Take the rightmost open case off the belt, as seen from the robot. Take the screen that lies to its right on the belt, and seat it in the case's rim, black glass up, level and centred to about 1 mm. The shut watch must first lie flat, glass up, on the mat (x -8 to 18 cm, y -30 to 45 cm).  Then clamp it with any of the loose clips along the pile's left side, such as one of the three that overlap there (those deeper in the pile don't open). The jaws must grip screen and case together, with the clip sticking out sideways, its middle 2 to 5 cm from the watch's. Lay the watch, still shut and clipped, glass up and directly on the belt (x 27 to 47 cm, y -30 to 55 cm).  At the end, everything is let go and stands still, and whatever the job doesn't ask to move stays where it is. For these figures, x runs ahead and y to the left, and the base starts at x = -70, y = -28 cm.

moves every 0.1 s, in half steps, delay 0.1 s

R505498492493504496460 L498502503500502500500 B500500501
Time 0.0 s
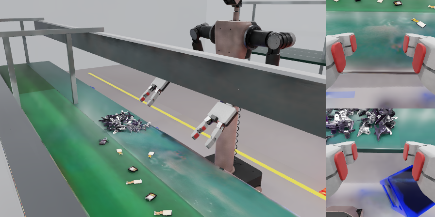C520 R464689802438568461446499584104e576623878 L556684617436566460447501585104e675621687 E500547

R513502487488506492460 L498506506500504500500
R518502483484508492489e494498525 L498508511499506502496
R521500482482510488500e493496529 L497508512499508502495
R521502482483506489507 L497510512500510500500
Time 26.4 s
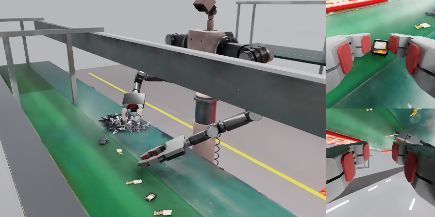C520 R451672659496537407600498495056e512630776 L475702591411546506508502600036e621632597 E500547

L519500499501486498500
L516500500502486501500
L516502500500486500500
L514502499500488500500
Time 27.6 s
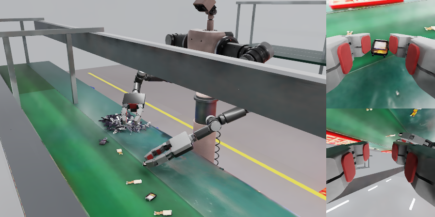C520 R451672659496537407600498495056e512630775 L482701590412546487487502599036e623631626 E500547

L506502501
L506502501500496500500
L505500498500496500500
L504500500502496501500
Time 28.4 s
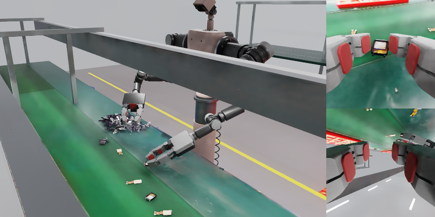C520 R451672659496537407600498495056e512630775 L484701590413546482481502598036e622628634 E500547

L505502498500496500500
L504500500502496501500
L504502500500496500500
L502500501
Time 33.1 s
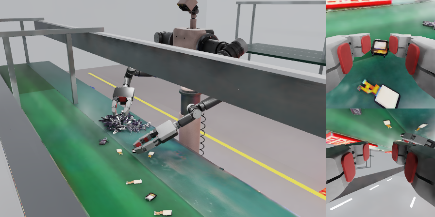C520 R428672696496537407600498495056e489630813 L462701627413546479478502597036e598626676 E500547

B500482500
B500482500
B500482500
B500482500
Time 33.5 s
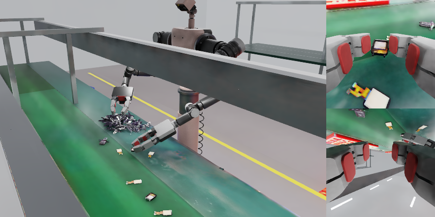C520 R426672700496537407600498495056e487630817 L459701631413546479478502597036e595626680 E500547

B500481500
B500481500
B500481501
B500481500
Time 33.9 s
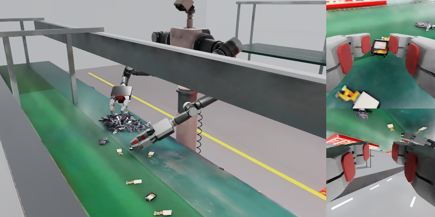C520 R423672704496537407600498495056e484630821 L457701635413546479478502597036e593626684 E500547

B500482500
B500482500
B500482500
B500481500
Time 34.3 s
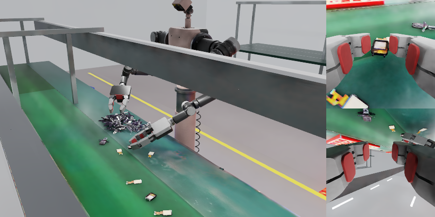C520 R421672708496537407600498495056e482630825 L454701639413546479478502597036e590626688 E500547

B500481500
B500481500
B500481500
B499487500
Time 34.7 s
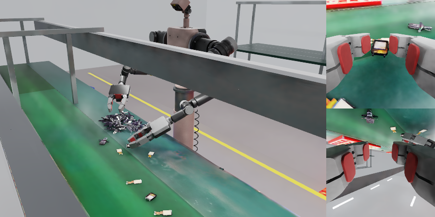C520 R418672713496537407600498495056e480630829 L452701643413546479478502597036e588626692 E500547

B499492500
hold
hold
hold
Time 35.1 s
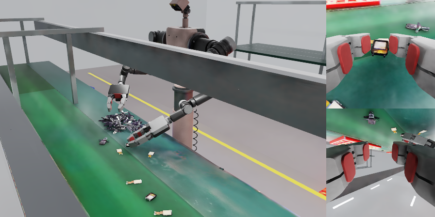C520 R418672714496537407600498495056e478630831 L451701645413546479478502597036e587626694 E500547

hold
L504504505
L507506508
L505506507
L503506506
L504510505
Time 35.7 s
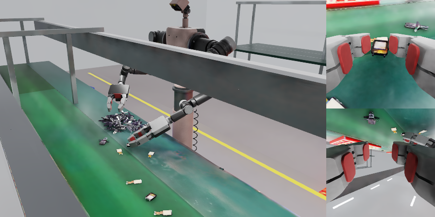C520 R418672714496537407600498495056e478630831 L452702646413545479478502597036e587626695 E500547

L503510504
L501510503
L503508504
L503508504
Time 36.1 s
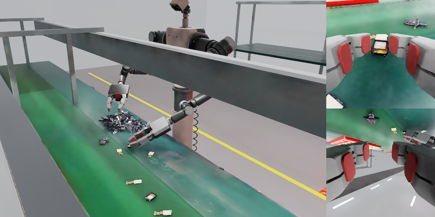C520 R418672714496537407600498495056e478630831 L453704647414546479478503597036e586626696 E500547

L501508503
L502506501
L500504500
L500506500
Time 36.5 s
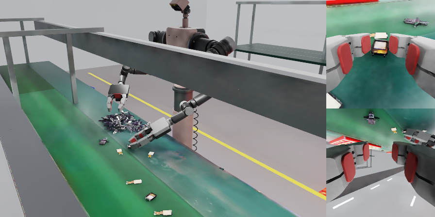C520 R418672714496537407600498495056e478630831 L453705648414546479478503598036e586625696 E500547

L500506500
L500506500
L500506500
L500506500
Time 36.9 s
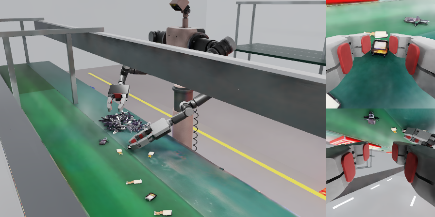C520 R418672714496537407600498495056e478630831 L453706648414546479478503598036e585625696 E500547

L500504500
L500504500
hold
L500504500
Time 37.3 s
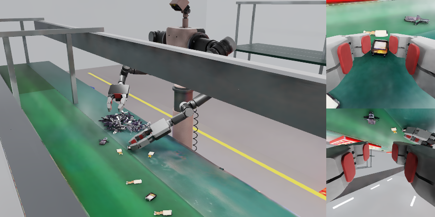C520 R418672714496537407600498495056e478630831 L453707648414546479478503598036e585626696 E500547

L500506500
L500504500
hold
hold
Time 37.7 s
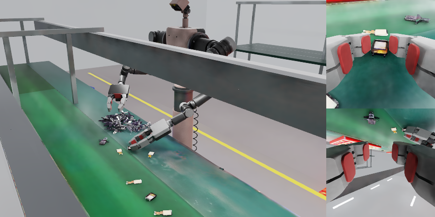C520 R418672714496537407600498495056e478630831 L453708648414546479478503598036e584625696 E500547

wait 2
L503498499500498500540
L503494499500498500540
L500496500500500500540
L500500500500500500532
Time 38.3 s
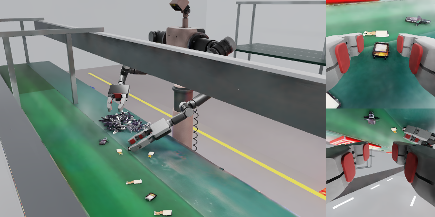C520 R418672714496537407600498495056e478630831 L453707647414545478477503597093e584625696 E500547

L500500500500500500512
hold
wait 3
L497498501
L496494500501500503500
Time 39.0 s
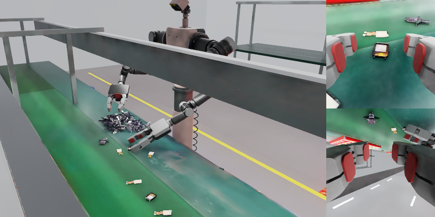C520 R418672714496537407600498495056e478630831 L453707647414546478477503597106e584625696 E500547

L488494498499500511500
L480498496496500516500
L483500493495500513500
L485502494496500512500
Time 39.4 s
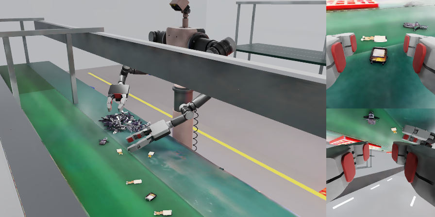C520 R418672714496537407600498495056e478630831 L450705647410537478477502597106e581626693 E500547

L485502494498500512500
L485502494498500512500
L485504494496500512500
L487504495497500510500
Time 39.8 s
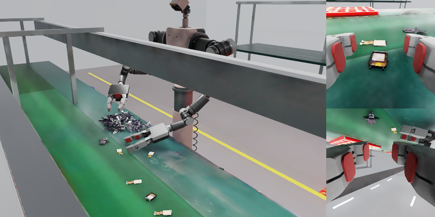C520 R418672714496537407600498495056e478630831 L446706647407527477477502597106e576628686 E500547

L490500497499500506500e488510467
L490500497497500505500e485508465
L490500502496500507500
L491504500499500506500
